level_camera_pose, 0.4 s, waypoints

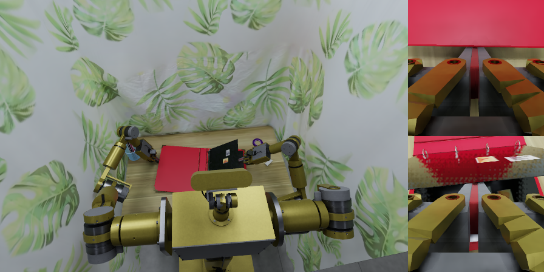R 175 1162 627, -67 74 11, 17 1 99, 0. L -335 1288 705, 37 93 -1, -4 1 -100, 0. Camera 1306, -2 82 57, 100 3 0
R544790407433574511517501599000 L416822426537593499496501400000

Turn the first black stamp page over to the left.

R529780407428568511516500599000 L416822426537593499496500400000
